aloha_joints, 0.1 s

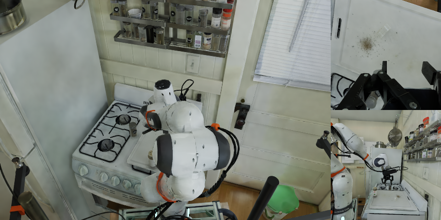R joints 12 -32 -13 -159 -16 139 -72, 400 -10 223, 21 -8 -97, -97 12 -22, 62. Camera -558 76 1236, 73 -6 -68, -8 -100 0
[0.212, -0.560, -0.219, -2.781, -0.280, 2.418, -1.252, 0.72]

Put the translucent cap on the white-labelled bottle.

[0.282, -0.549, -0.419, -2.797, -0.270, 2.517, -1.612, 0.72]
